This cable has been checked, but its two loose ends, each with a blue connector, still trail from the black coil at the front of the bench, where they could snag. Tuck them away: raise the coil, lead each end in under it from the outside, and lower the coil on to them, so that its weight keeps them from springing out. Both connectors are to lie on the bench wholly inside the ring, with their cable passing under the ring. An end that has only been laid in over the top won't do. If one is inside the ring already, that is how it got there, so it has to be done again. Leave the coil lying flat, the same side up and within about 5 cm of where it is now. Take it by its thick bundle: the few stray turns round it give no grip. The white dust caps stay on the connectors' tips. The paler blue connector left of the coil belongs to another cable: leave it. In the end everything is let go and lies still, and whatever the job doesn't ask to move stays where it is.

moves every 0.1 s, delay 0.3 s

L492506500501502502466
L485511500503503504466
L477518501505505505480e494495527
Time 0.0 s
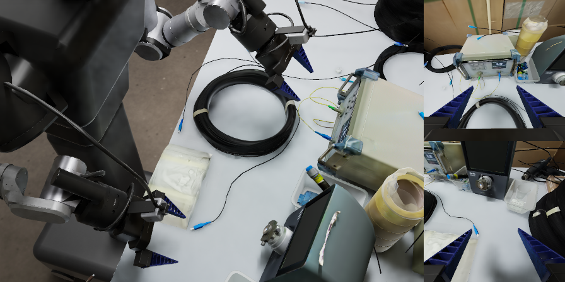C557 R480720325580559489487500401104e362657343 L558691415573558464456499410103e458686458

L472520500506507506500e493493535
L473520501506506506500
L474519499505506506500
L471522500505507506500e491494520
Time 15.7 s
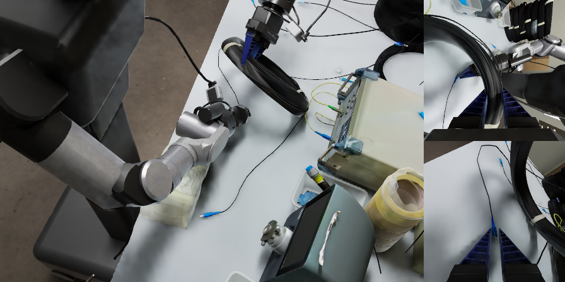C557 R520747435534561572585447505019e460672337 L520695433461558428451421463030e488645500

R494484484499502502500
R493486480499506506511
R492491475497509509511
R492493472496511510506
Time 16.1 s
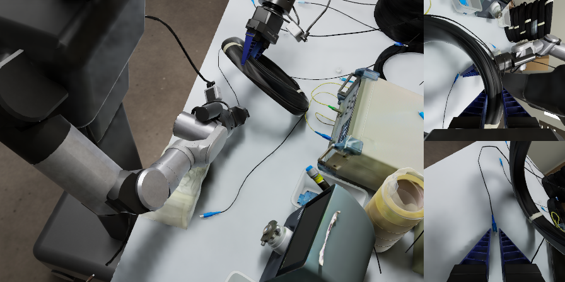C557 R518744431534562570585448505019e458673332 L520695433461558428451421463030e488645500

R492494471496512511500
R492495471496512512500
R493496470496513512500
R493496470496513512500
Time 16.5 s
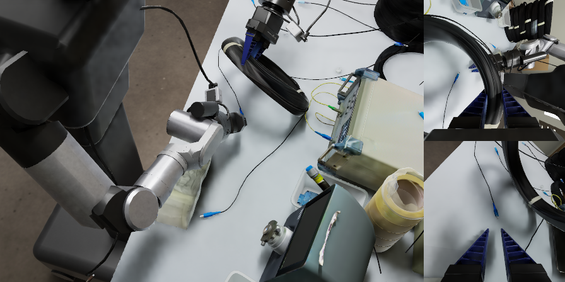C557 R515741420535570562591460494029e454674325 L520695433461558428451421463030e488645500

R492496470496512512500e502494488
R493495470496512511500e503494489
R494495469495512511500
R493496470495513512500
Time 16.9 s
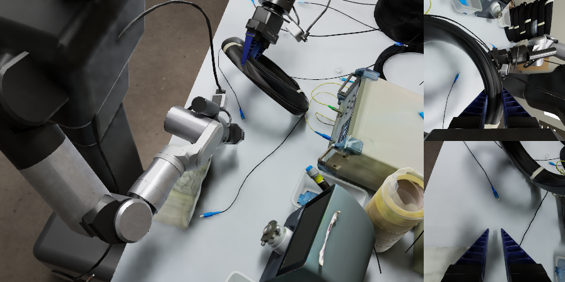C557 R511740407531580551595477478029e452673321 L520695433461558428451421463030e488645500

R494495469495513512500
R494496470496513510500
R495497470496514509500
R492501471496515508500
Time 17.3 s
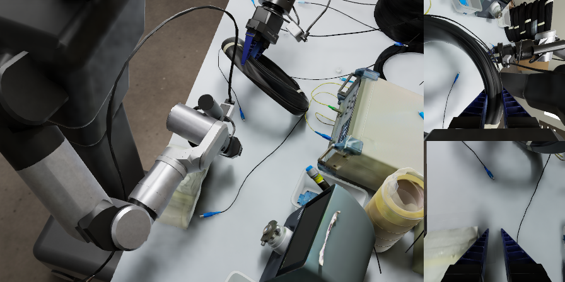C557 R508739394524589539592492462029e453671317 L520695433461558428451421463030e488645500

R492504471497516505500
R490506471497517504500
R490506470497517504500
R491505471497517504500
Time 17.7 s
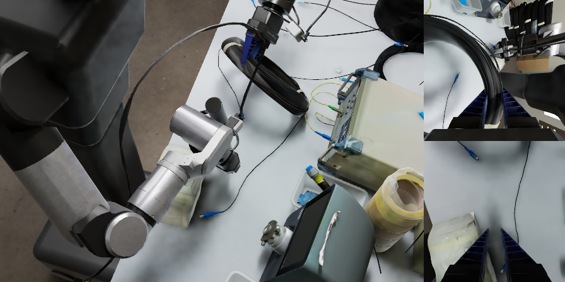C557 R505739382520593529582500442029e452670314 L520695433461558428451421463030e488645500

R491506471496518504500
R491505473497517504500e485506498
R491505475497515504500
R494504482498511503500
